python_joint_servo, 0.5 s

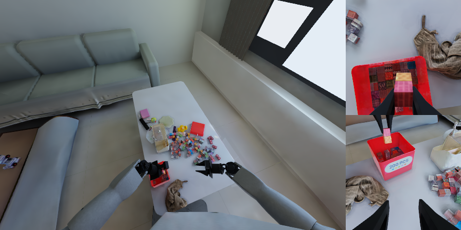R joints 7 -41 36 90 -10 11 44, 347 -101 226, 13 88 -46, 99 -14 1, 35. L joints -9 40 -34 -100 -15 28 49, 331 143 190, 5 -46 -89, -98 -21 6, 19. Torso joints -170. Base. Camera 162 59 1059, 61 0 -80, 0 -100 -1
right.servo_j([0.126, -0.723, 0.625, 1.577, -0.167, 0.184, 0.761])
right.gripper.move(0.035)
left.servo_j([-0.149, 0.692, -0.589, -1.737, -0.256, 0.485, 0.851])
left.gripper.move(0.019)
torso.move(-0.170)
base.move(0.000, 0.000, 0.000)

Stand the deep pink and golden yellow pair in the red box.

right.gripper.move(0.036)
left.servo_j([-0.207, 0.727, -0.559, -1.793, -0.292, 0.671, 0.799])
left.gripper.move(0.008)
